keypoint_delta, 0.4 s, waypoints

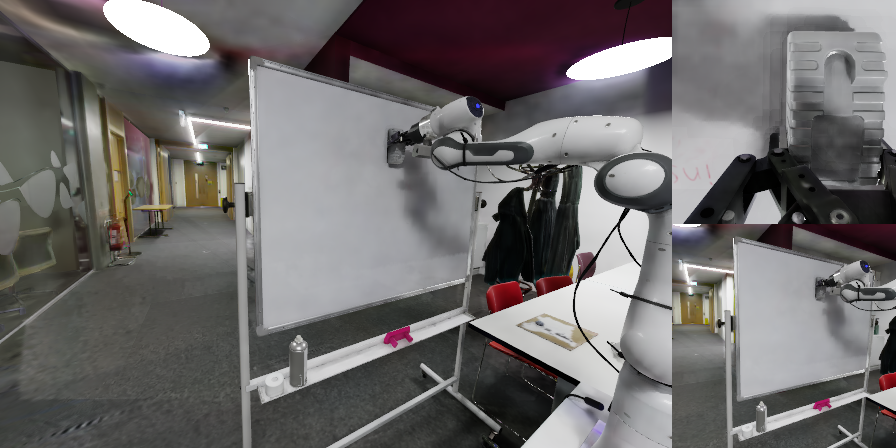R 239 -195 1026, -47 17 87, -88 1 -48, 56. Camera 639, 1 14 99, 100 -4 0

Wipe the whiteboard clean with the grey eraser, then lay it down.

R553498523464498480534497518
